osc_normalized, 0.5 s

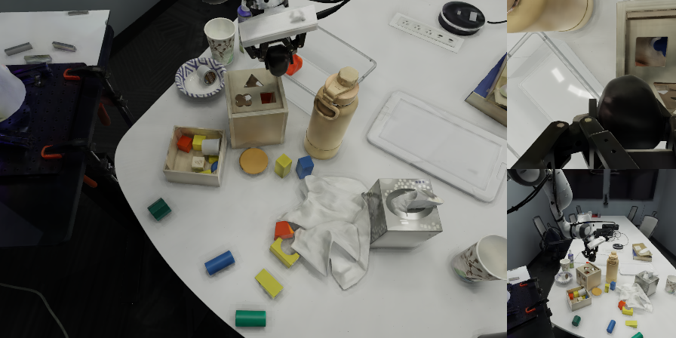R 623 74 199, 20 0 -98, -98 -5 -20, 52. Camera 538 -476 745, 2 45 -89, 100 -5 0

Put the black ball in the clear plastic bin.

[0.280, 0.237, -0.048, 0.011, -0.068, 0.122, 0.73]
